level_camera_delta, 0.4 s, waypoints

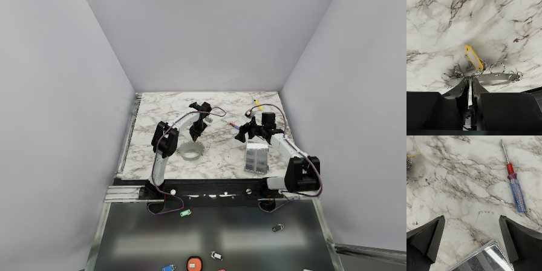R 232 832 494, -65 57 50, 70 20 68, 84. L -47 885 483, 0 100 -1, 82 -1 -57, 3. Camera 952, 0 87 50, 100 0 0

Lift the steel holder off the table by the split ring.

R500500500500500500500 L494477490517501488497
